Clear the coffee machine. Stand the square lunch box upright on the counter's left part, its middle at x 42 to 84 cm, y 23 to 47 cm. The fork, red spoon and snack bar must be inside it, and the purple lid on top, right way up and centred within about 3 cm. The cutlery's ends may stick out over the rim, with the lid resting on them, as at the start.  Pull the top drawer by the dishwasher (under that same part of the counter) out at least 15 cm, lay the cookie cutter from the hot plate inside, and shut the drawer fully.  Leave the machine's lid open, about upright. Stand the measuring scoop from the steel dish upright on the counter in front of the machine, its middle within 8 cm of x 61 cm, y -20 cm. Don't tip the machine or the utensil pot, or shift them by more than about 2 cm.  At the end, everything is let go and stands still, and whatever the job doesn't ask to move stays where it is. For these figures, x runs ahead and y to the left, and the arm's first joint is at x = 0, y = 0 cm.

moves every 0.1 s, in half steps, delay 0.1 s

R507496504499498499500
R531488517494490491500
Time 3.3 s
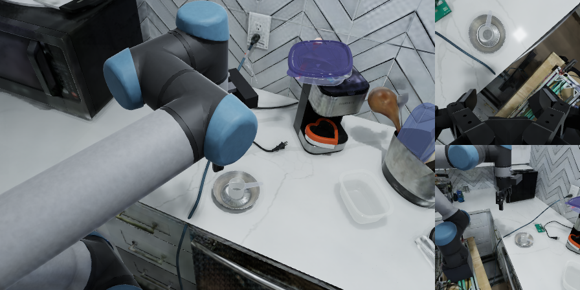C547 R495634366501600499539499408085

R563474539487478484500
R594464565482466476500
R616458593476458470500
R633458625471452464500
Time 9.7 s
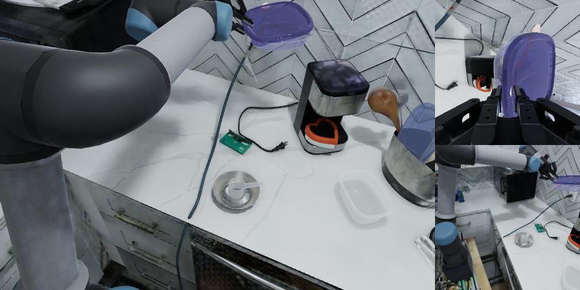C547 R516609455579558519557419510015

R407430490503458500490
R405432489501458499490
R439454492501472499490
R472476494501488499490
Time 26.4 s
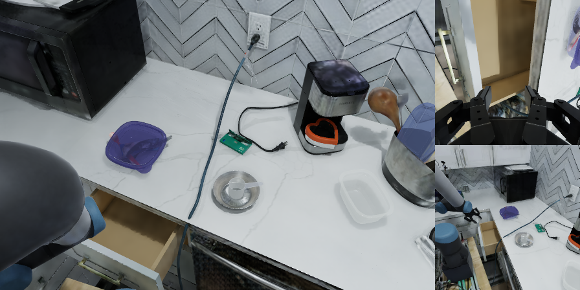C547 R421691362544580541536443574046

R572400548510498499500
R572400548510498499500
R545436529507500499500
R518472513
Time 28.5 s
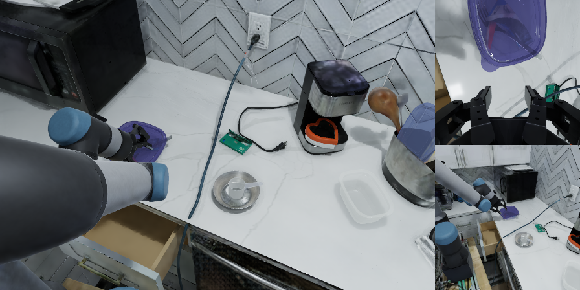C547 R453678406530584546547445569046

R689510625521496507500
R711508607523496503500
R730506583525494497500
R740502557526496492500
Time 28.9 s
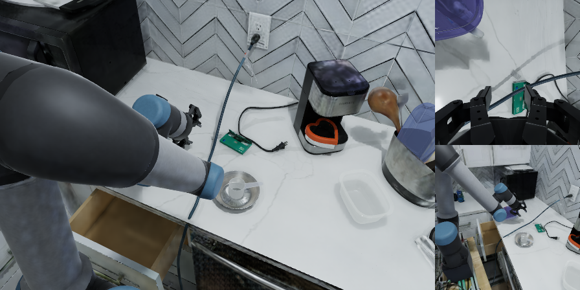C547 R493679430525577559548437561046

R744502527527496485500
R740504500526496480500
R728504476523496478500
R707504457519496476500
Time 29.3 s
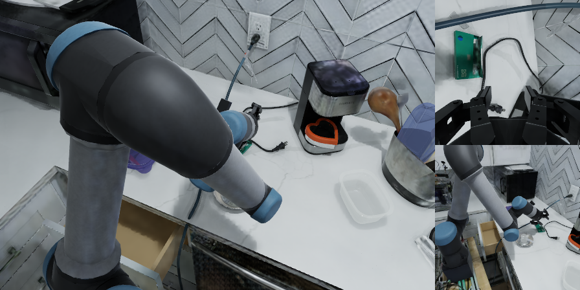C547 R537679432531563572538423551046

R682504446516498476500
R655506441512498478500
R622506445509500480500
R588506453506500486500
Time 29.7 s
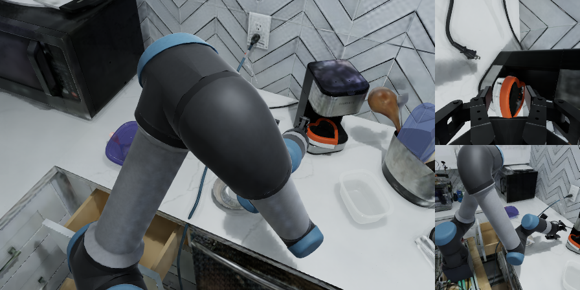C547 R564679423538552577527415545046

R551506469503500492500
R523504486
R506504497
hold
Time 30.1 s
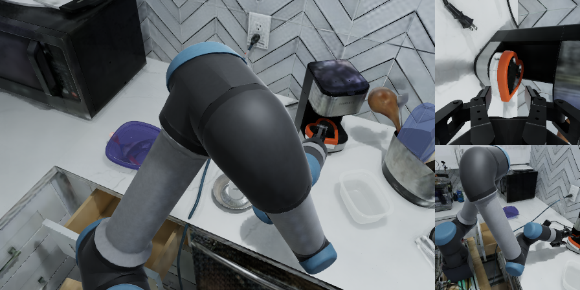C547 R573680418540549577522413543046

hold
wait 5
R508518526499502501500
R522550574493504504500
R523562595491506506500
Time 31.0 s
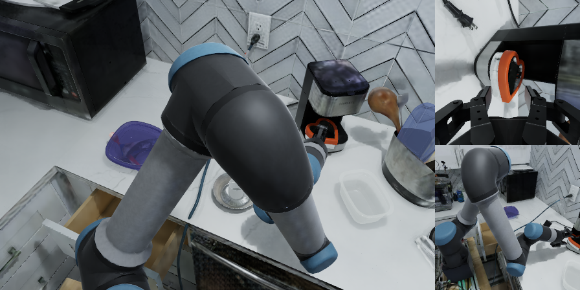C547 R575683423541550576524413544046

R512542564493504504500
R501514521
hold
hold
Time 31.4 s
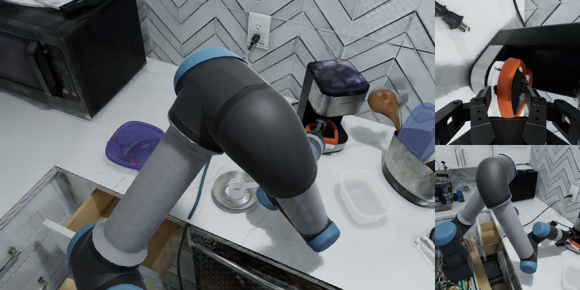C547 R577688431541553574526415546046

hold
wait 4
R499500499500500500460
R499500499500500500460
R500498500500500500460
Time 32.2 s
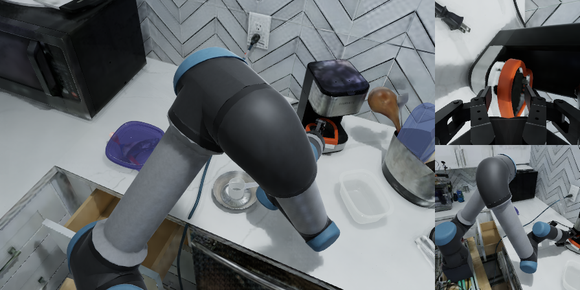C547 R577689431541553574526415546032

R500498500500500500468
R500498500500500500481
R500498500500500500480
R500498500500500500480
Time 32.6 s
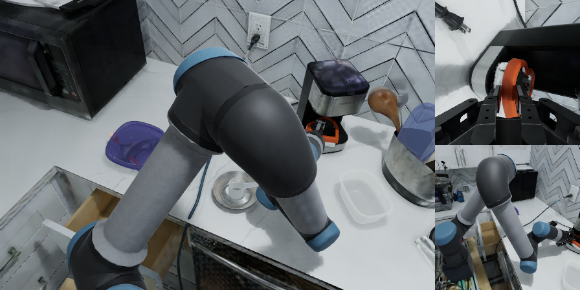C547 R577688431541553574526415546020

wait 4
R499492493
R497482486
R495484474
R496492470
R495498466
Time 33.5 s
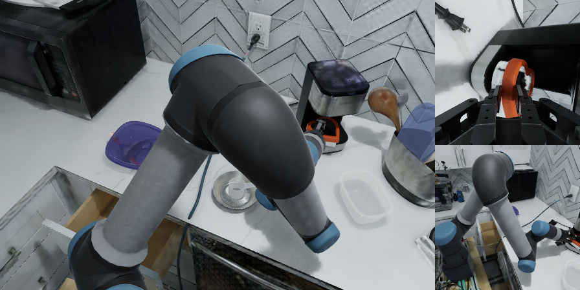C547 R576686427541553574526415547020

R499496476
R496496476
R495494474
R490494467
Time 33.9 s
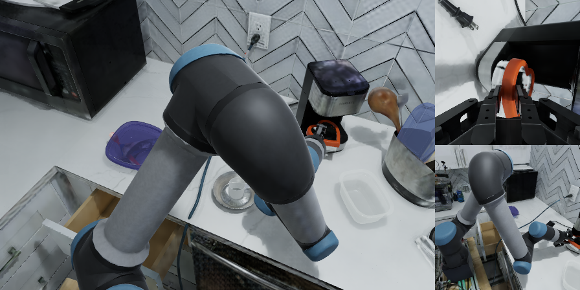C547 R575686423541554574526416547020

R495494477
R475476466
R454456453
R430434437
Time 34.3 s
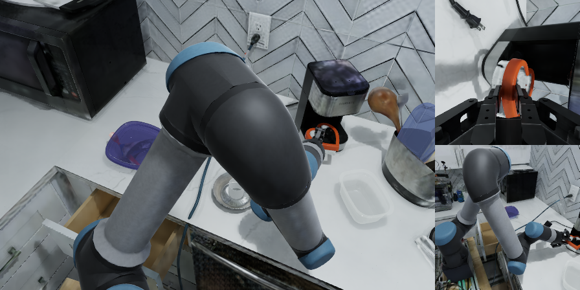C547 R570682416541554574526416547020

R424430440
R420426441500506500490
R420426441499512501490
R420426441497524506490
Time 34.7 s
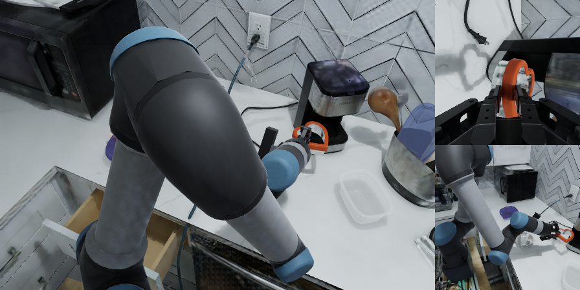C547 R556669405543554572528416546020

R419426440496530510490
R419426440494536511490
R419426440494536511490
R417426441496536510490
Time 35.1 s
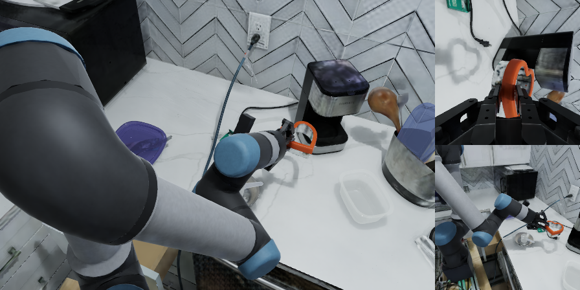C547 R543657396552558562541419542020

R417428441496536510490
R419428440496536510490
R419428440494536511490
R450452463497522506490
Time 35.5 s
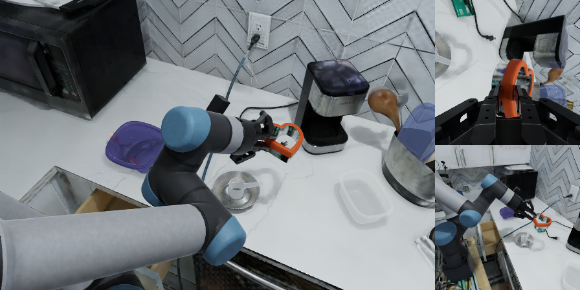C547 R526642383562565545556424532020

R479478487499510501490
hold
hold
hold
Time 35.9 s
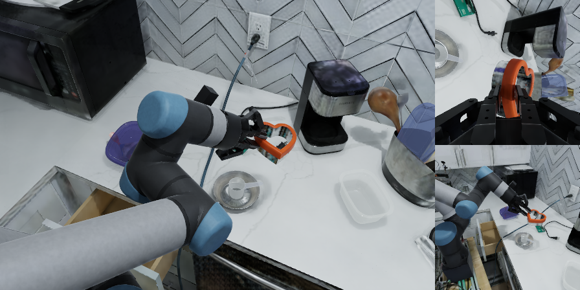C547 R523639381563565542558424530020

hold
R500502503
R493508507501500504490
R481516513501502510490
R469524519501504516490
R456532526501506518490
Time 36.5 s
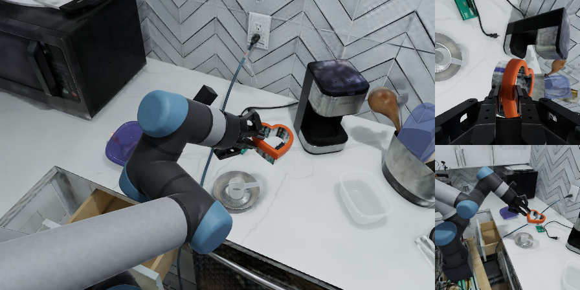C547 R520642383560568542562427529020

R446540530501508524490
R436546532500510525490
R425552532498512527490
R415556530497512528490
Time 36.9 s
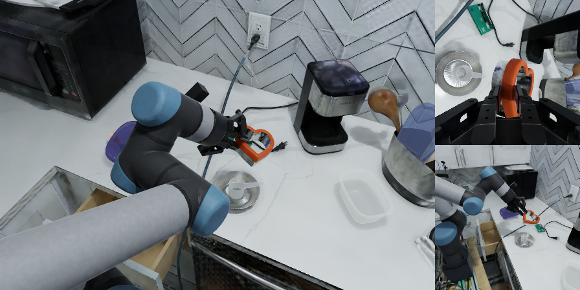C547 R509649389552577539574438525020

R405558526494514528490
R398560521491516528490
R390560516488520525490
R387560510487522521490
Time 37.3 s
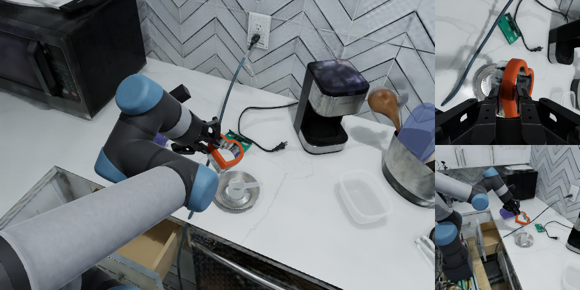C547 R491660393540586530586453519020

R384558501486522517490
R383558492484520513490
R383554483483520508490
R386550475483522503490
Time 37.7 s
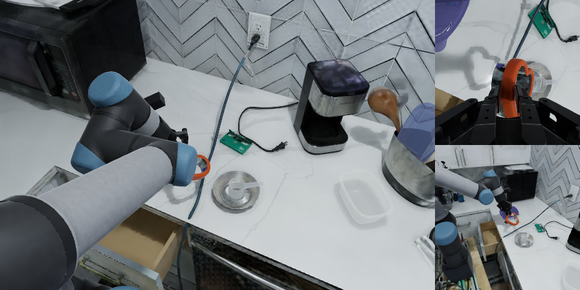C547 R472670393536592518592462512020

R390546468483522497490
R393542462485520493490
R400538458486518491490
R409532455490516487490
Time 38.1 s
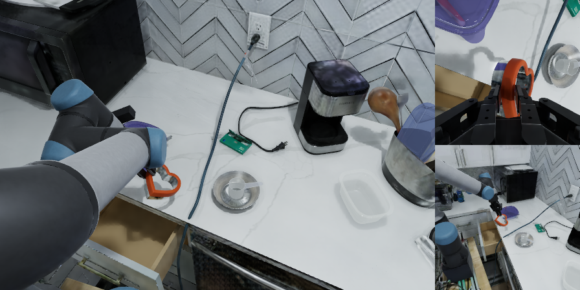C547 R450679386540592502592460503020

R417528452492514483490
R426522452493512482490
R433520454496512482490
R440516455499510482490
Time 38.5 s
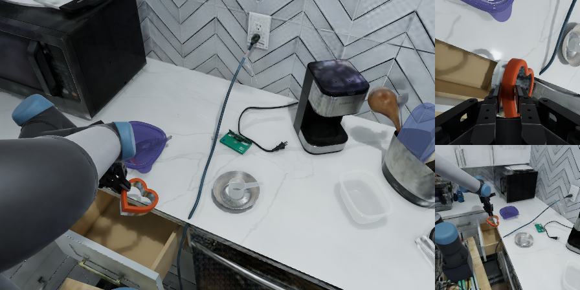C547 R435683377549587495587451497020

R448514458500506480490
R457510464500504483490
R465508470502504484490
R473504476503502489490
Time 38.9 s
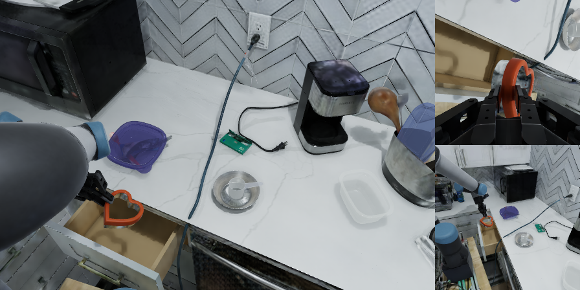C547 R427685370558581493581442494020

R480502480503502492490
R489502489
R496502493
hold
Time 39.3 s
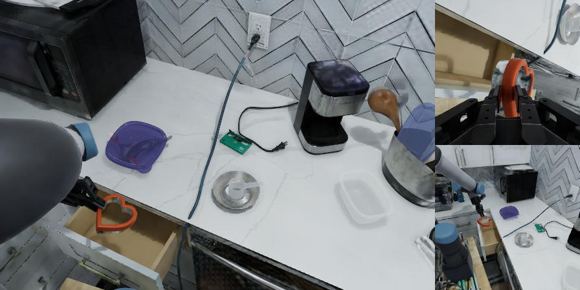C547 R424685368560579494579439492020

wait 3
R501512501
R503524506
R504532507
R506534506
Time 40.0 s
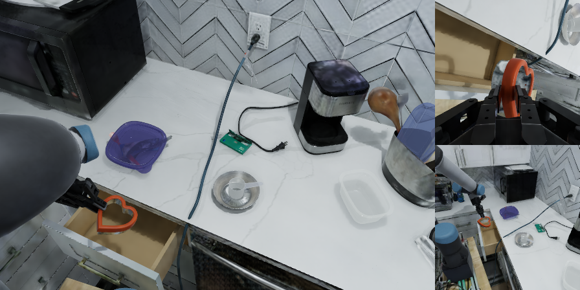C547 R424688369561579494579439492020

R504528504
R506528506
R506528506
R507534507
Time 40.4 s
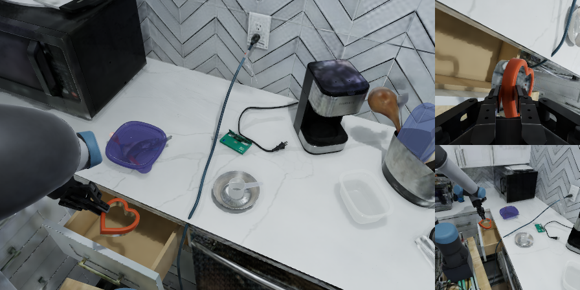C547 R425694370561579494579439492020

R507534507
R506528506
R506528506
R506530506
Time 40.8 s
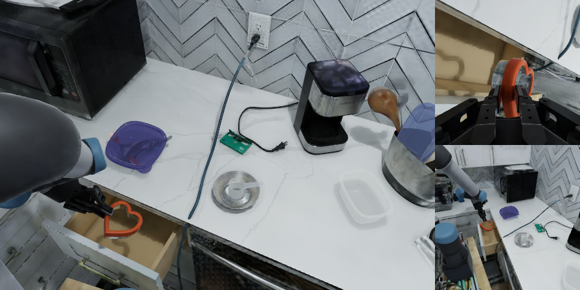C547 R425699371561579494579439492020

R507534507
R507534507
R506528506
R504528504
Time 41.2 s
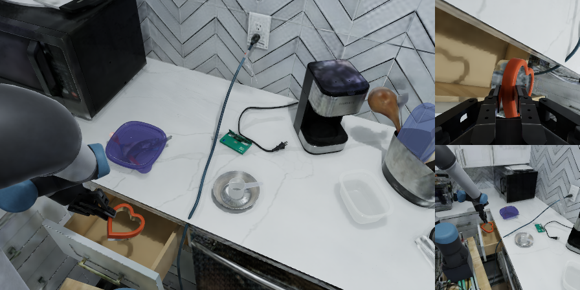C547 R426704372561579494579439492020

R504528504
R506534506
R507534504
R506528503
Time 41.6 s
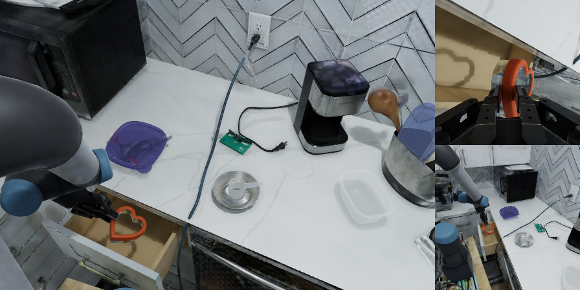C547 R426710374561579494579439492020

R504528501
R503530503
R506536503
R506534503
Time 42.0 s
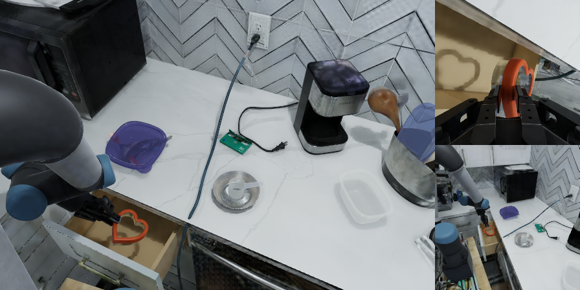C547 R427715374561579494579439492020

R504528501
R504528501
R504530501
R503534500
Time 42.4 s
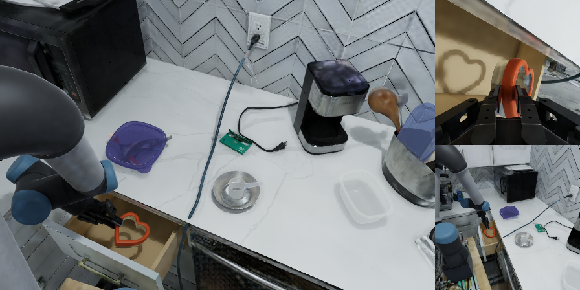C547 R427720375561579494579439492020

R503534500
R503530500
R503530500
R503530500
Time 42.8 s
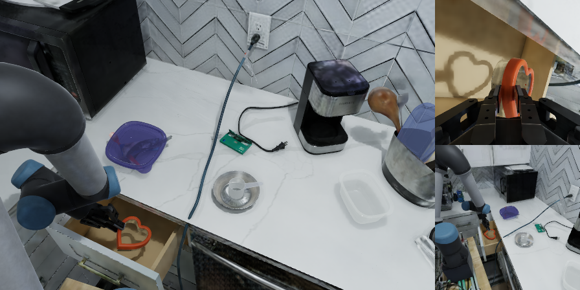C547 R427725375561579494579439492020

R503534500
R503534500
R503528500
R501528501
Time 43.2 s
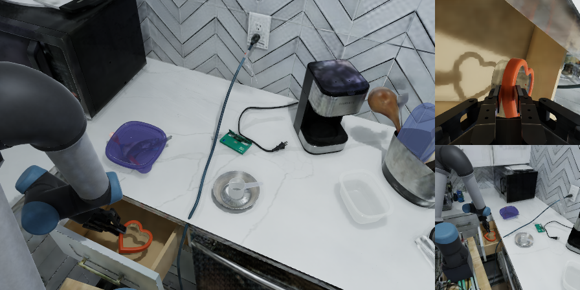C547 R427731374561579494579439492020

R501530501
R501534501
R501534501
R501528504
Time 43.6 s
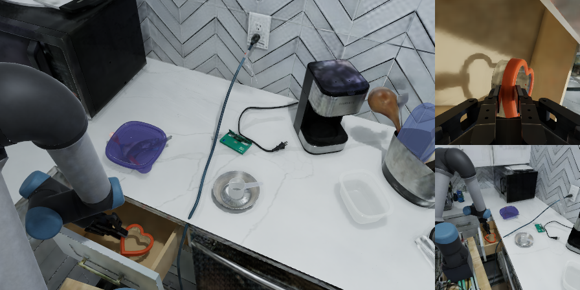C547 R427737374561579494579439492020

R503524503
R501522501
R501524501
R501524501
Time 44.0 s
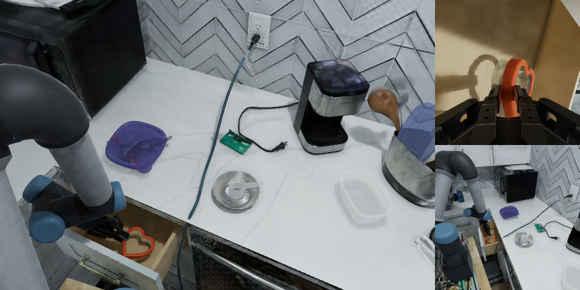C547 R428741374561579494579439492020

R500514503
R501506501
R501502501500500497521
R501502501500500497521
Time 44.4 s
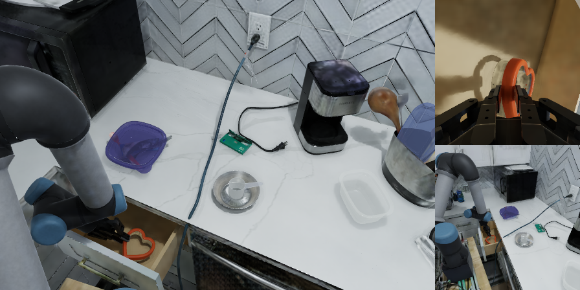C547 R428743375561579494579439492020

R500502500500500500521
R500500500500500500514
hold
hold
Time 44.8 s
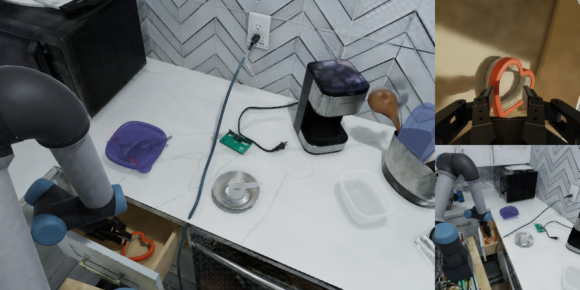C547 R428743375562579494578438492040

hold
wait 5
R489476506
R476454512
R469426511501500501460
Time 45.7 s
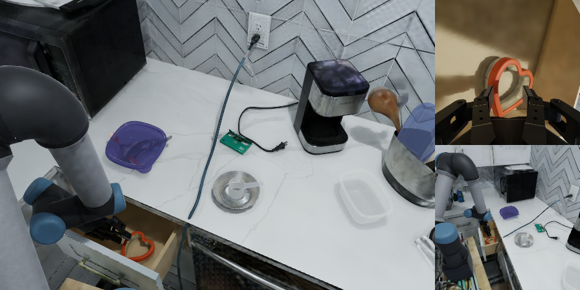C547 R426739375562578494578438492040

R472416508501500501460
R473400493500494500461
R473392481501486499475
R469406463501474496488
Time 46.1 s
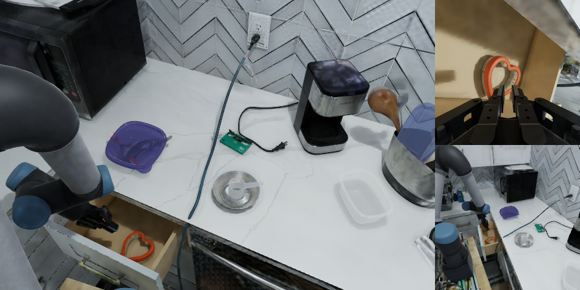C547 R421723374562578495578438495001

R468424456503466494500
R468444453501460493500
R471450453503460494500
R471458453503460494499
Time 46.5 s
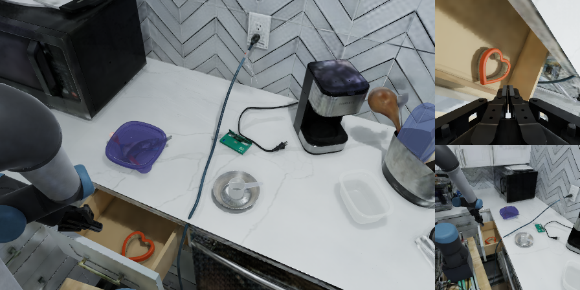C547 R415711366564576511575435512001

R471460453503460494499
R469460454501458493499
R469458454501458493499
R469458454503460492499
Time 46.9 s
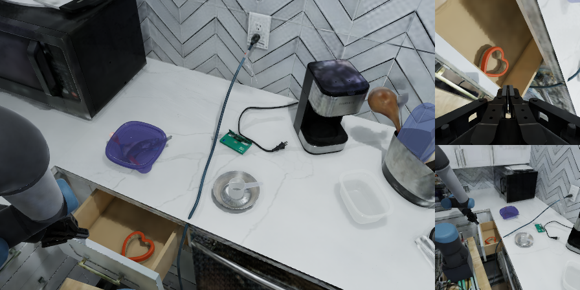C547 R410704358562573528566432530001

R471458453504460493499
R482474470503474497499
R492488486500488500499
hold
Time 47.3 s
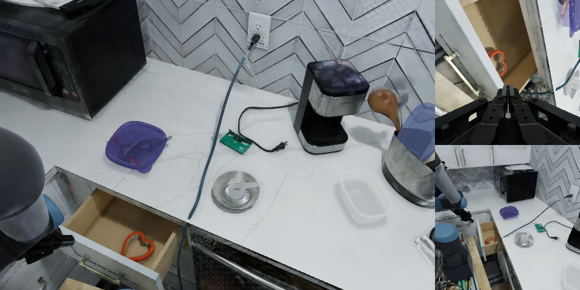C547 R406699352558571540558429540001

hold
hold
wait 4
R500512500
R500524500
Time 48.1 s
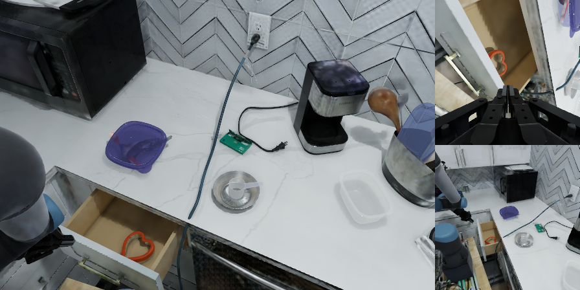C547 R406699352558571540559430540001

R501534499
R500534497
R501534496
R500536497
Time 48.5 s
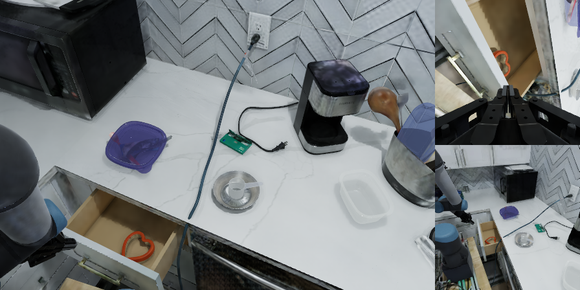C547 R406705352558571540559430540001

R501532496
R501532496
R501532496
R501536496
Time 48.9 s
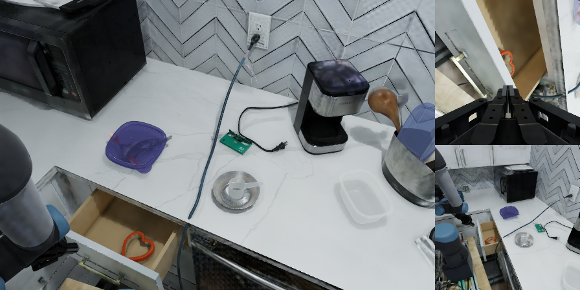C547 R406710351558571540559430540001

R501536496
R501536496
R501536496
R501532496
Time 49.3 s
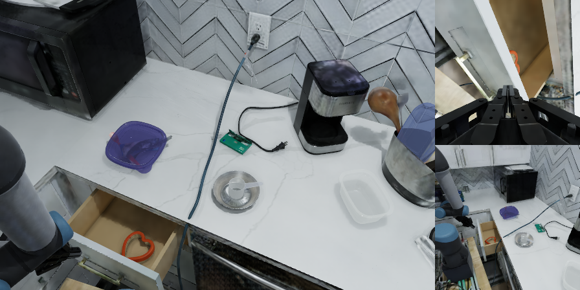C547 R406716351558571540559430540001

R503532500
R503532503
R506536506
R507534507
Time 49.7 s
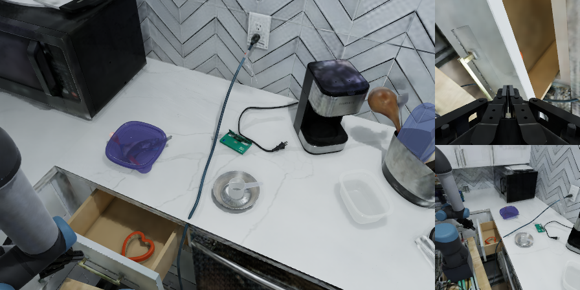C547 R406722352558571540559430540001

R506534509
R507534507
R506528506
R506516509
